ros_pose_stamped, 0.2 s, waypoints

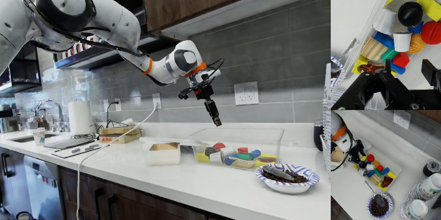R 739 -218 160, 15 -27 -95, 87 50 -1, 52. Camera 0 -520 279, 80 60 -6, 59 -80 -10
pose: {position: {x: 0.7391, y: -0.2182, z: 0.1598}, orientation: {x: 0.493, y: 0.856, z: -0.080, w: 0.133}}
gripper: {position: 0.0518}

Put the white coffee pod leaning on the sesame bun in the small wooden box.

pose: {position: {x: 0.7483, y: -0.2126, z: 0.1597}, orientation: {x: 0.480, y: 0.864, z: -0.075, w: 0.136}}
gripper: {position: 0.0520}
